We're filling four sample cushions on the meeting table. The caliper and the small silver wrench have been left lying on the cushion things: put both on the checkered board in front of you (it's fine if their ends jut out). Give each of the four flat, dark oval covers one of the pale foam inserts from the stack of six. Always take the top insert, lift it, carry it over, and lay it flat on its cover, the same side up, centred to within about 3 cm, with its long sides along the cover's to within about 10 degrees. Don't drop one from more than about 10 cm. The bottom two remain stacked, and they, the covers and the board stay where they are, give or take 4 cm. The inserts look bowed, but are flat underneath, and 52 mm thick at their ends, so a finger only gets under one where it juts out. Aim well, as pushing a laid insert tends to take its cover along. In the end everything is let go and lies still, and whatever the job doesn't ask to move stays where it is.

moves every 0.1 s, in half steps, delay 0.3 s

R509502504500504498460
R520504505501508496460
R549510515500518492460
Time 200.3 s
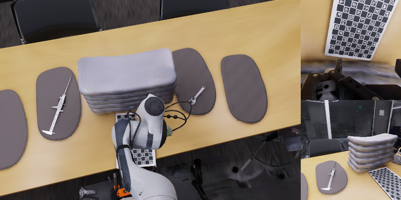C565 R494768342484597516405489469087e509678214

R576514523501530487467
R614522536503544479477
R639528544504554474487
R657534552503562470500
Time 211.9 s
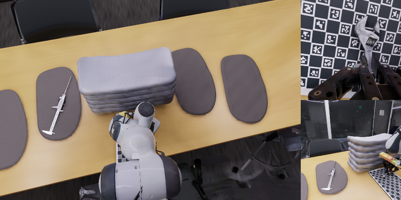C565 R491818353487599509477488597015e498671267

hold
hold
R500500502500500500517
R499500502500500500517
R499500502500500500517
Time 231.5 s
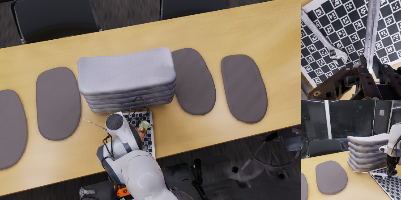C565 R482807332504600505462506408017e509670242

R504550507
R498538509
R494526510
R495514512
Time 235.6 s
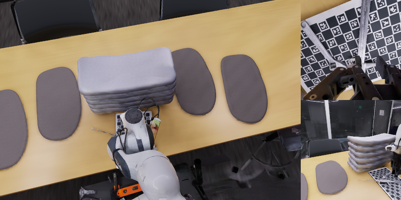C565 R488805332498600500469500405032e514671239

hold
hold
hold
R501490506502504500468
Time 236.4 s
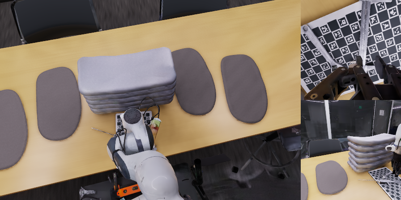C565 R489805332501600501467501406019e514671237

R505364563541542500500
R507344568547548499500
R509334570551550498500
R509330570551552498500
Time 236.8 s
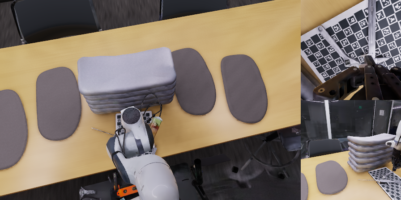C565 R490794339503599513453513412000e513673230

R509332570551554498500
R510338574547554499500
R511342580545552499500
R514354591537550499500
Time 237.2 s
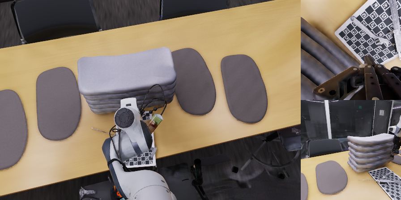C565 R491770351511592537433534434000e509677217

R517362603531548499500
R519378619518544498500
R517390636510540500500
R518408656498536500500
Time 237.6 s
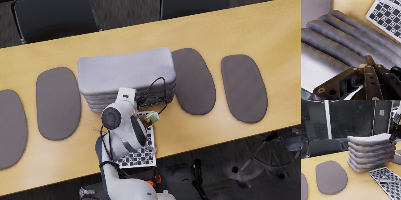C565 R493747362524582553420547463000e501677214

R520420674488534503500
R522438688482530509500
R524450698480526511500
R527474701480520519500
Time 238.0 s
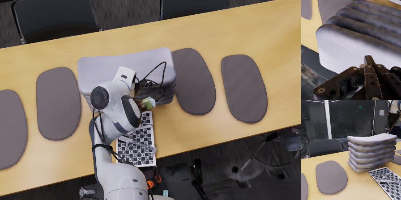C565 R498729377536578551415550482000e495673228

R529494701481516525500
R530522697484510537500
R531544692484502545500
R535564683488494552500
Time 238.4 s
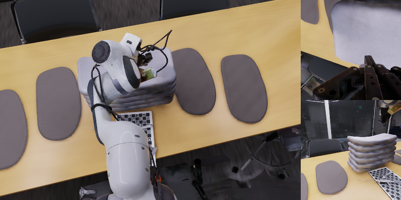C565 R504722401538583540411545490000e496670255

R538574678491490556500
R532572657494488553500
R525564642497488546500
R512548608498488535500
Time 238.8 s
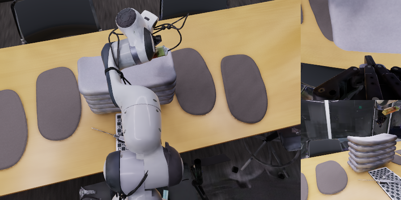C565 R510729424519592534403523492000e502676280

R500532582500488525500
R489518554500490516500
R482508535500490510500
R479504522500490508500
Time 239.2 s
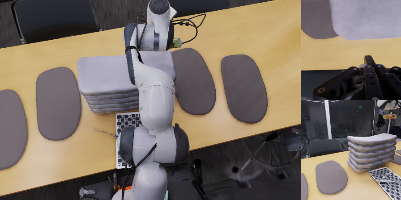C565 R516737439501594534401505490000e508684296

R479504515499492506500
R481506513499492506500
R482510513499492504500
R486510512499494504500
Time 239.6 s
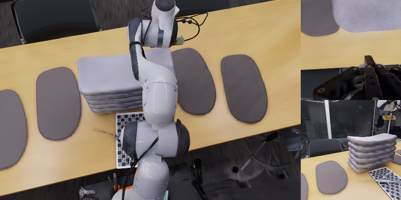C565 R516737442498594534401502489000e509687300

R490510509
R493504506
hold
hold
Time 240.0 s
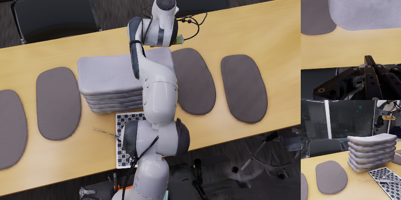C565 R514738444495594533401500486000e509688302

R503496497
R503498497
R503500495
R503502495
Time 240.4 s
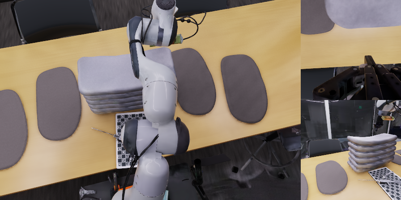C565 R514738444494594533401499486000e509689303

R503500495
R501500496
R501500496
R499500496
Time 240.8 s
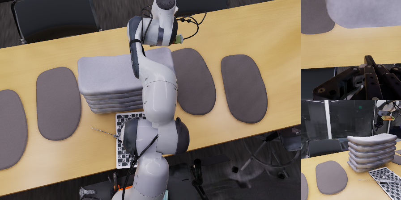C565 R514738444495594533401500486000e509689303

R499500496
R499500496
R501500496
R501500496
R501500496
R499500496
R499510496
R499518496
R500542500
R501560504
R501576504
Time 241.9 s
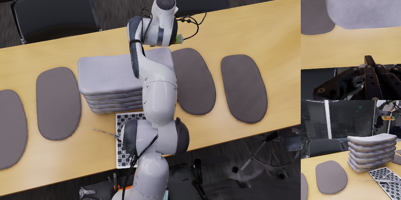C565 R514739444495594533401499486000e509689302

R502582501
R506564484504504499500
R511542469504508499500
R516518449504512499500
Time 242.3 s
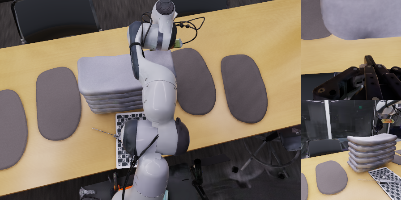C565 R514749443495595532401499487000e509688302

R518500432504516499500
R520492423504520499500
R520492415504522499500
R520496415504522499500
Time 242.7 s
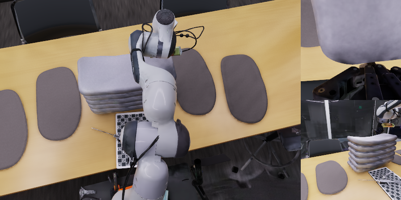C565 R516755439497595532400500490000e509685298

R518500415504522501500
R517500418504520501500
R515502420504520499500
R511504436502516500500
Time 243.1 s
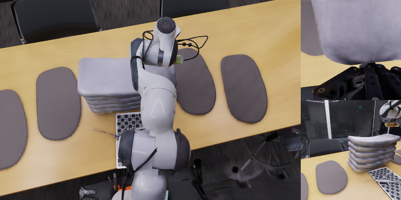C565 R520754428500595533400500500000e507679288

R508508447502514500500
R509502469501506504500
R511496487502502508500
R527476502501494520500
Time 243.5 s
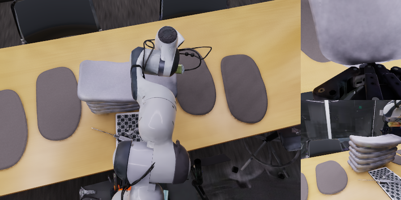C565 R523752418503594533400500509000e505675279

R542456512501488531500
R556450509493484539540
R563448511486482545540
R556470511475482549540
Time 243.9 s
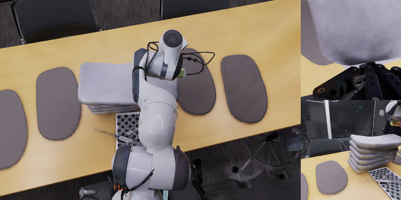C565 R525751415494594534401490509000e506674277

R551492514467482551540
R549512508468482555540
R550524504473482558540
R552528487485484563540
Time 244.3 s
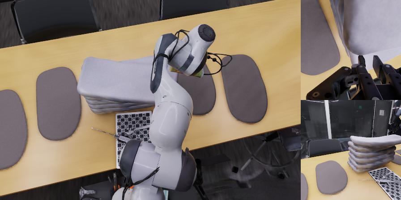C565 R533743408469593522406467506030e513677281

R555526472494488567539
R551522455503490569530
R546518443507492570521
R530516439507492572511
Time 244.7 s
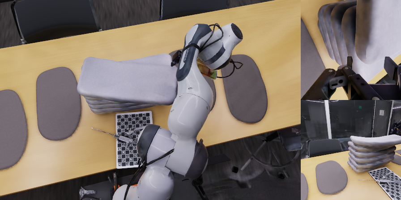C565 R539747403440580509421440506066e524684290

R517516436507492572500
R498520435506490573500
R484520436504488573500
R475520438501488572500
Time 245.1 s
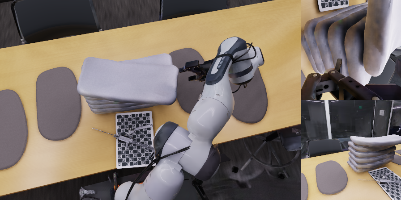C565 R545749391415552508448415503087e535690292

R471516439501488570500
R476512454499490556500
R483508465500492543500
R492502483502494526500
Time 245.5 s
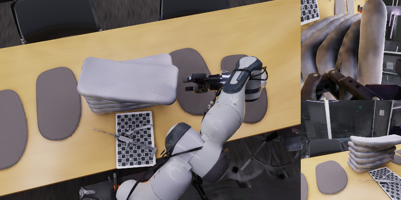C565 R542751380402519504481402501087e543696292

R497498495503496514500
R500496502502498508500
R503496503
R503498503
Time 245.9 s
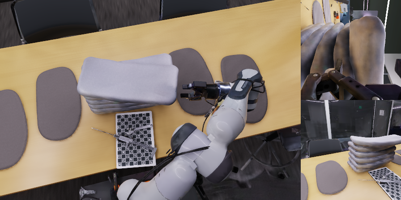C565 R539753376400502501498400501087e547699292

R505498503
R505500503
R505504503
R505504503
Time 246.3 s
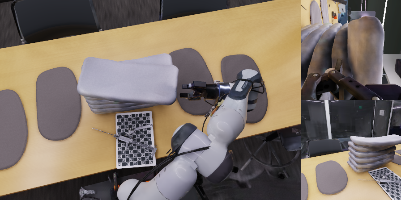C565 R539752376400500501500400500087e547700292

R503504503
R503502503
hold
hold
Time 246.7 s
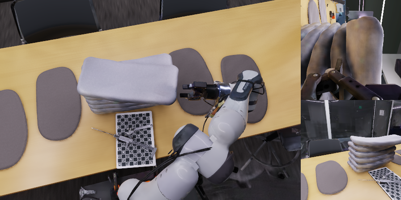C565 R539752376400499501501400500087e548700292

hold
hold
hold
R499504496
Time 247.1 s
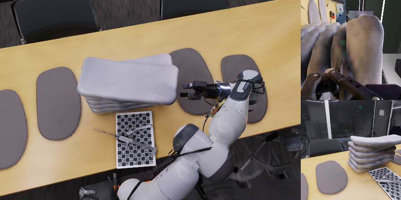C565 R540752376400499501501400500087e548701292

R499504496
R500502498
R500502498
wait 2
R492500500
R486500501
R468500504
R450500506501502498500
R434500508
R426500508501508498500
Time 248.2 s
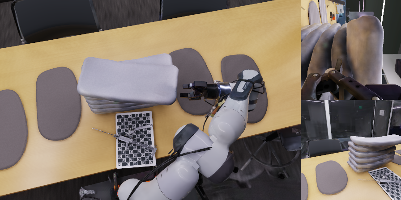C565 R539752376400499500501400501087e548701293

R434498508501510498500
R446494505503512497500
R464492503503512497460
R478494501504512499460
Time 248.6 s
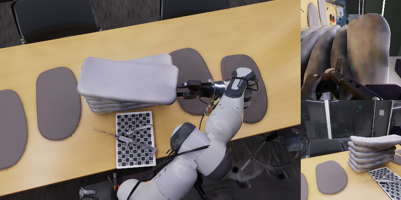C565 R532753377400499498501400502087e546699293

R484494502504510499460
R488496503504510499460
R489496505504510499460
R489498505504510499460
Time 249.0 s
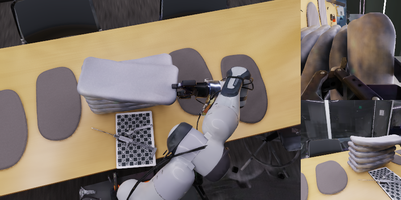C565 R529752377400500498500400502064e543697293

R488496503502508500460
R492498500502506500460
R496498499500504500460
hold
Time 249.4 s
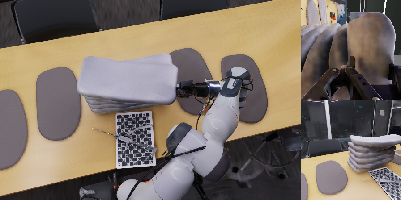C565 R528752378400500501500400500049e543695292

hold
hold
R504502499
hold
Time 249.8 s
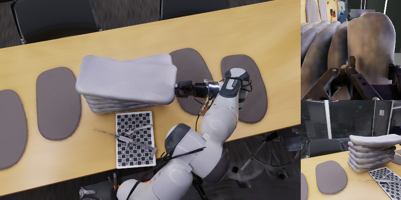C565 R527752378400500503500400500049e541694291

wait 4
R502492501
R502484501
R502462501
R502440501
R501422498
R499410496
R499422494
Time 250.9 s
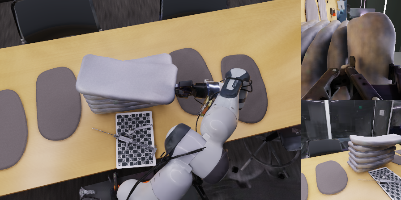C565 R527750378400500504500400499049e541693290

R498438492
R498460492
R499476494495496503490
R499484494495496503490
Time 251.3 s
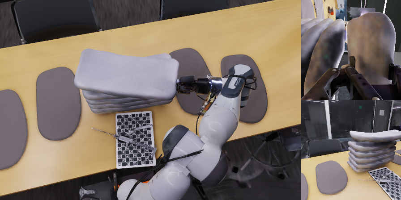C565 R527740379400501504499400498049e539690288

R499486494495496505490
R499486494495496505490
R499486494495496505490
R500490498
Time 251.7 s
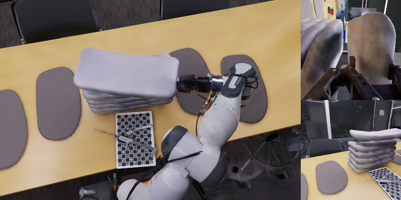C565 R527739378400502504498400498049e538689287

R500494500
R500496502
hold
hold
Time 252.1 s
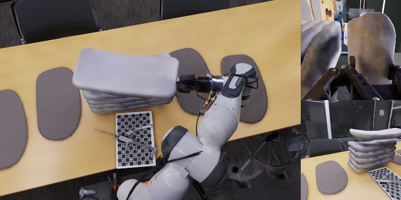C565 R527737377400500503500400500049e538689287

hold
hold
hold
hold
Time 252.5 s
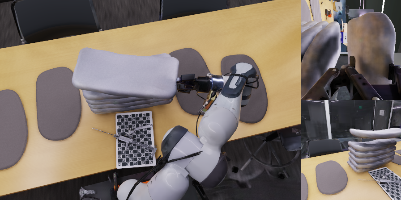C565 R527737378400500502500400501049e538689287

hold
hold
hold
hold
hold
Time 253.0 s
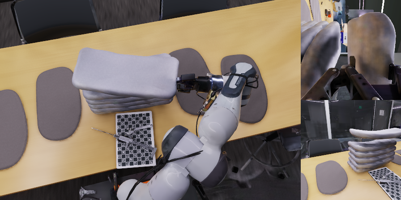C565 R527737378400499502501400501049e539690288

R506500501502504500490
R513502503502508500490
R536502512504518501490
R554504518505526503490
R579510528507538504490
R599516535508548506490
R612520538510556508490
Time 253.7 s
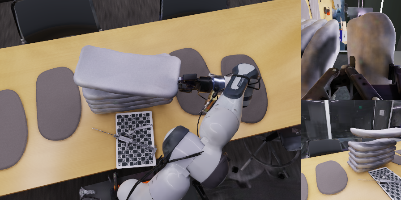C565 R531736379400498507502400499049e540690287

R616524537511560510490
R611530534513562509490
R605534532510562508490
R595540528510562508490
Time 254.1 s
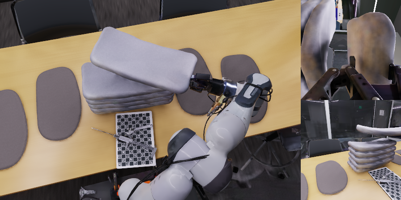C565 R548736384405492530507400494049e543691284

R589544526508560506490
R581550519506562507490
R576556514506562507490
R567562506504562507490
